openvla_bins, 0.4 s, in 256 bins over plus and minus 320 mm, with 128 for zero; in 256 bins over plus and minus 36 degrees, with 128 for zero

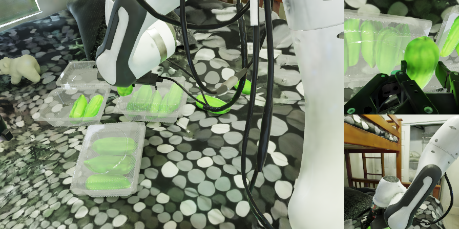R -139 -98 965, -13 44 89, -99 -9 -10, 45. Camera 724, -10 -74 -67

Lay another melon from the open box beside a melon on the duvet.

151 128 125 128 123 111 14
